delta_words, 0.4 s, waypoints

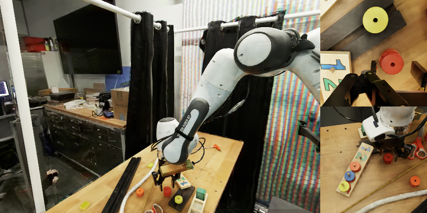R 17 556 624, 0 100 1, -94 0 -34, 52. Camera 597, -1 24 97, 100 3 0

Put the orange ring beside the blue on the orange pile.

R right 22 up 58 away 36 tipnear 1 tipright 1 open 1
